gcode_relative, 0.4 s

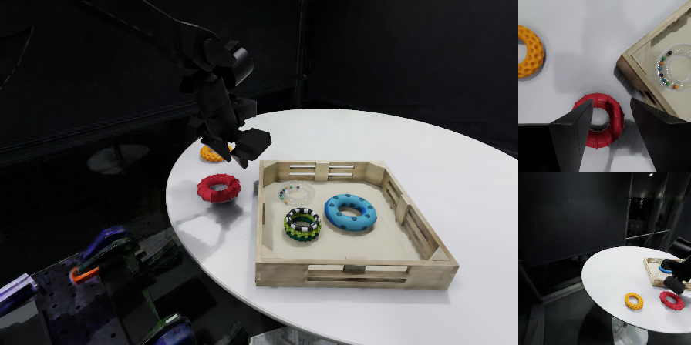R 458 100 73, 32 2 -95, 12 -99 2, 44. Camera 132 -323 367, 58 62 -52, 73 -68 -1

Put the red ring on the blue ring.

G91 G1 X-40.2 Y37.1 Z-22.1 A0.1 B-0.6 C0.0 S45.5
